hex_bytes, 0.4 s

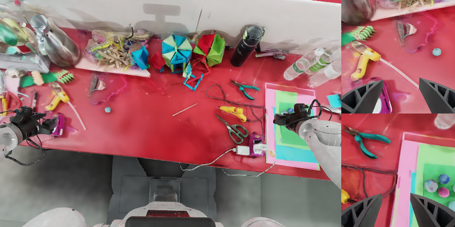R 502 841 225, -2 85 53, 100 0 4, 36. L -444 774 196, 17 82 55, 95 1 -30, 58. Camera 967, 3 96 27, 100 -3 0

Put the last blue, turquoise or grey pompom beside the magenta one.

8AD2867CF8DA8556AA8528008008008008008005A1
